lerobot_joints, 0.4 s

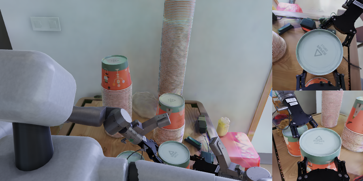R joints 60 111 -105 -95 75 -37 59, 277 -398 155, 54 77 -35, 81 -58 -3, 70. L joints -87 -8 95 -88 -102 44 20, 301 -295 165, 10 -64 -76, -99 -16 1, 70. Camera -281 -222 810, 86 4 -50, 5 -100 1
{"right_j1.pos": 60.0, "right_j2.pos": 111.4, "right_j3.pos": -104.5, "right_j4.pos": -95.2, "right_j5.pos": 74.5, "right_j6.pos": -36.8, "right_j7.pos": 59.5, "right_grip.pos": 100, "left_j1.pos": -86.9, "left_j2.pos": -7.6, "left_j3.pos": 94.8, "left_j4.pos": -87.7, "left_j5.pos": -101.6, "left_j6.pos": 43.9, "left_j7.pos": 19.7, "left_grip.pos": 100}

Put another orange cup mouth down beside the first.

{"right_j1.pos": 59.1, "right_j2.pos": 106.7, "right_j3.pos": -109.7, "right_j4.pos": -91.9, "right_j5.pos": 73.7, "right_j6.pos": -42.1, "right_j7.pos": 56.7, "right_grip.pos": 100, "left_j1.pos": -81.5, "left_j2.pos": -8.2, "left_j3.pos": 96.1, "left_j4.pos": -87.0, "left_j5.pos": -97.3, "left_j6.pos": 43.5, "left_j7.pos": 20.1, "left_grip.pos": 100}
